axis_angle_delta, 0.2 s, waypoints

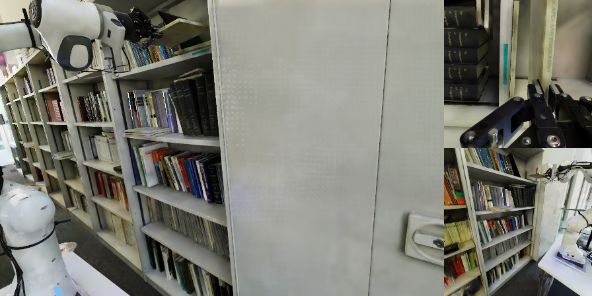R 438 -187 858, 100 -6 2, -2 7 100, 12. Camera -116 -828 621, 78 58 -22, 58 -81 -9

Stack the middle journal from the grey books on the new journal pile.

position: -0.8 -1.5 0.3; rotation: 0.99 -0.05 0.15 3.5; gripper: 0.0
